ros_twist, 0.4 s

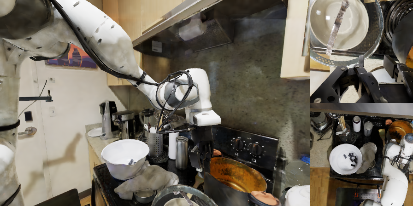R 511 -271 216, -6 -15 -99, 99 7 -7, 34. Camera 134 -459 502, 64 76 -13, 76 -65 -1

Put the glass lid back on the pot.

twist: {linear: {x: -0.087, y: 0.010, z: 0.009}, angular: {x: -0.06, y: -0.02, z: -0.42}}
gripper: {position: 0.034}
